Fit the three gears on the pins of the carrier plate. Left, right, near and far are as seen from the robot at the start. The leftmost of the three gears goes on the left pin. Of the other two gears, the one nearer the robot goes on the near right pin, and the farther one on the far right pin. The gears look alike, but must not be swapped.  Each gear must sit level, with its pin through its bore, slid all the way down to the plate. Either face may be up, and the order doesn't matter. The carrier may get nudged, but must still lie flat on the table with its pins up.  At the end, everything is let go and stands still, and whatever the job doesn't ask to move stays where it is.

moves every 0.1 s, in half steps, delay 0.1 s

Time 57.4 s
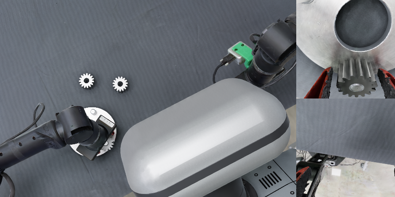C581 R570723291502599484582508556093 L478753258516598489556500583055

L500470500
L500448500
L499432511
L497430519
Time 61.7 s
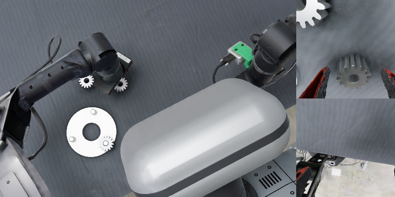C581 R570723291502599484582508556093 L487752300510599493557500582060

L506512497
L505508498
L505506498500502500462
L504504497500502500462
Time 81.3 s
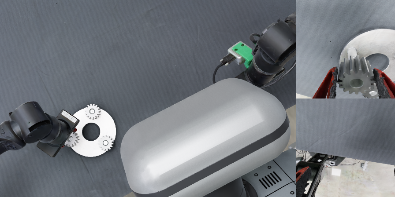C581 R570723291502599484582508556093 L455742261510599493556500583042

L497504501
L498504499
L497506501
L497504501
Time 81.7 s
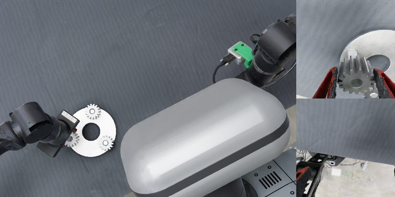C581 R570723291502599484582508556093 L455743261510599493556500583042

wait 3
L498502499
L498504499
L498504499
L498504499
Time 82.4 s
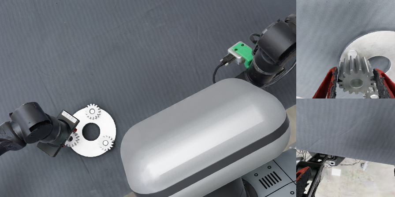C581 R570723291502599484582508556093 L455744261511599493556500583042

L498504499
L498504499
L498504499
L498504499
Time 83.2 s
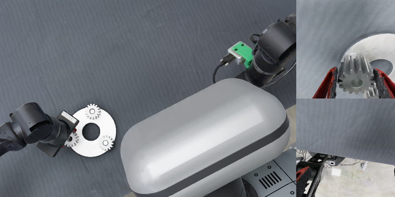C581 R570723291502599484582508556093 L454746261510599493556500583042

L500512500
L500510500
L501508498
L501508498
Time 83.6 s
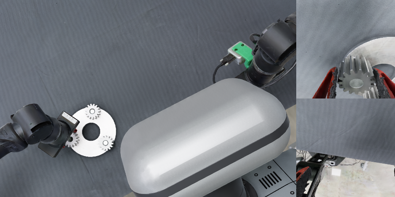C581 R570723291502599484582508556093 L454748261511599493556500583042

L500508500
L500506500
L500506500
L500506500
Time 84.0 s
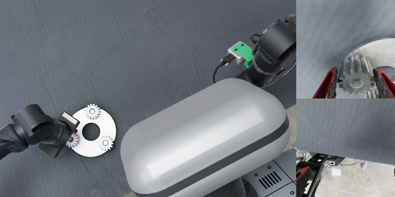C581 R570723291502599484582508556093 L454750261511599493556500583042

L500506500
L500506500
L502506501
L502506501
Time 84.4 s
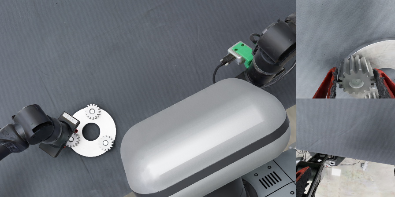C581 R570723291502599484582508556093 L454751261511599493556500583042

L502506501
L500506500
L500506500
L499506502
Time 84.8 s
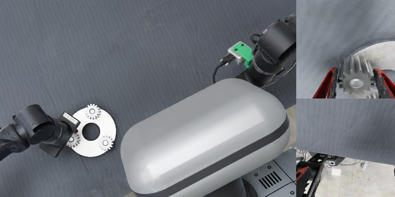C581 R570723291502599484582508556093 L454751261511599493556500583042

L499504502
L499504502
L499504502
L499504502
L499504502
L499504502
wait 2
L499502502500500500514
L499500502500500500514
L500496500500500500516
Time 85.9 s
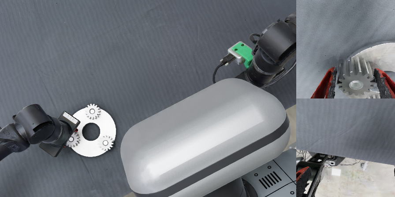C581 R570723291502599484582508556093 L454752261510599493556500583049

L504492497500502500508
L504470497
L504450497
L500414500
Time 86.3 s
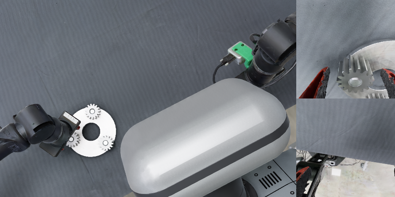C581 R570723291502599484582508556093 L455748261511599493557499582060

L494390499
L493424501
L493470501
L499496493
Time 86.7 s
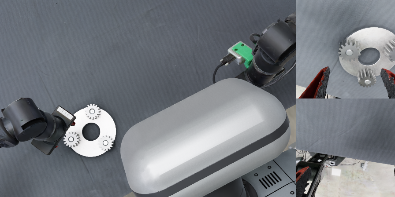C581 R570723291502599484582508556093 L454734263510599495557499582060

L499496493
L499496493
L499496493
L499498493
L500498496
hold
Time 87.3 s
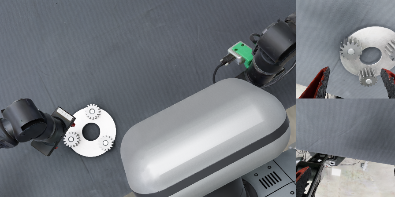C581 R570723291502599484582508556093 L454734262510599494557499582060

hold
hold
hold
hold
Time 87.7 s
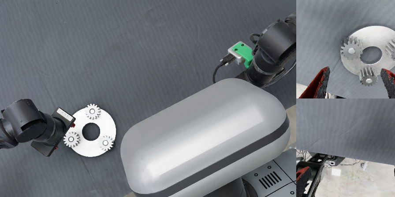C581 R570723291502599484582508556093 L454734261510599494557499582060

hold
hold
hold
hold
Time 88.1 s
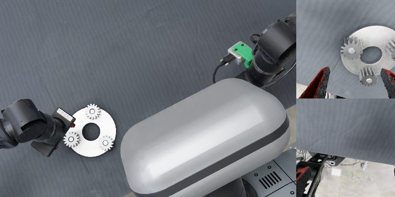C581 R570723291502599484582508556093 L454734261510599494557500582060

hold
hold
hold
hold
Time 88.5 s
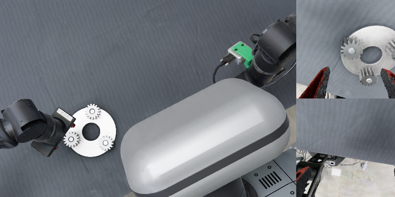C581 R570723291502599484582508556093 L454734261510599494557500582060

done
